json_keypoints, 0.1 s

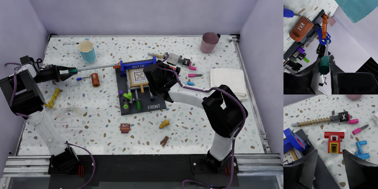R 409 -122 119, 86 -39 -32, -42 -90 -3, 57. L 421 335 114, 49 -80 -35, 70 12 70, 18. Camera -168 10 949, 48 0 -88, -1 -100 0
{"right": {"points": [306.0, -75.0, 158.1, 425.6, -87.3, 120.4, 392.9, -157.0, 118.0]}, "left": {"points": [362.7, 430.3, 156.6, 434.4, 336.7, 127.4, 407.9, 332.3, 100.8]}}

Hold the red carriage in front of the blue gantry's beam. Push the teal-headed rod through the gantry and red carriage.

{"right": {"points": [303.6, -78.4, 144.2, 423.0, -99.0, 109.4, 386.0, -167.4, 109.7]}, "left": {"points": [362.8, 430.4, 156.8, 428.3, 335.8, 121.4, 414.3, 333.5, 107.3]}}
